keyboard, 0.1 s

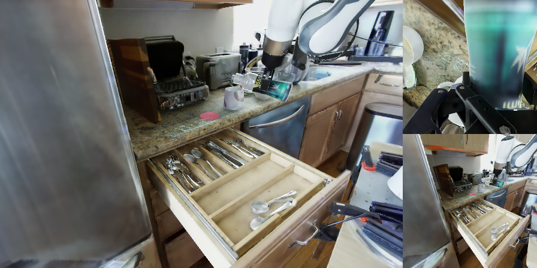R 242 207 782, 3 87 49, -39 46 -80, 62. Camera 340, -2 46 89, 100 4 0

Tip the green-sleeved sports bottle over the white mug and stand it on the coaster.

> d4 r6 w19 e2 l3 x40
